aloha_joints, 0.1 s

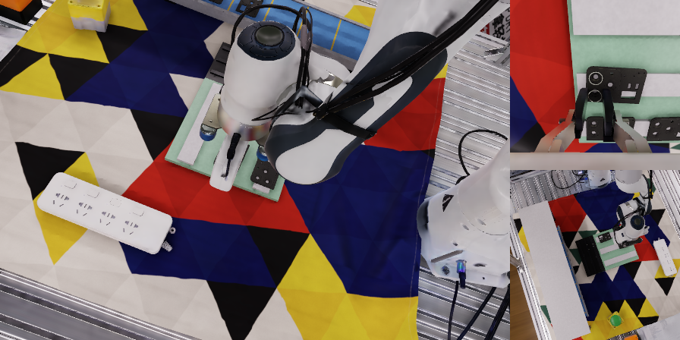R joints 4 16 0 -149 0 164 48, 435 29 37, 0 0 -100, 0 -100 0, 15. Camera 399 423 743, -1 -49 -87, -94 -30 18
[0.073, 0.273, -0.004, -2.595, -0.003, 2.869, 0.841, 0.19]

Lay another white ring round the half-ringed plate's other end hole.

[0.073, 0.273, -0.004, -2.595, -0.003, 2.869, 0.841, 0.15]
